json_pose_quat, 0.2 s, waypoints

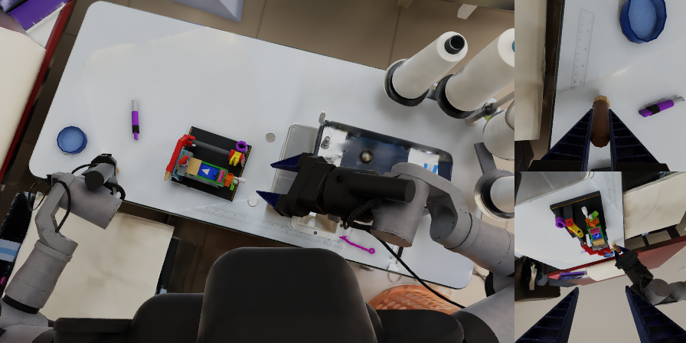R 289 -23 285, 22 68 -70, -87 45 17, 63. L 346 368 52, 36 18 -91, 93 -8 35, 22. Camera 145 -1 1159, 18 0 -98, 0 -100 0
{"right": {"position": [0.289, -0.023, 0.285], "rotation": [0.283, -0.450, 0.804, 0.265], "gripper": 0.063}, "left": {"position": [0.346, 0.368, 0.052], "rotation": [0.061, 0.708, 0.676, 0.197], "gripper": 0.022}}

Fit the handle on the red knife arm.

{"right": {"position": [0.289, -0.023, 0.284], "rotation": [0.282, -0.450, 0.804, 0.267]}, "left": {"position": [0.328, 0.331, 0.060], "rotation": [0.149, 0.703, 0.626, 0.302], "gripper": 0.000}}
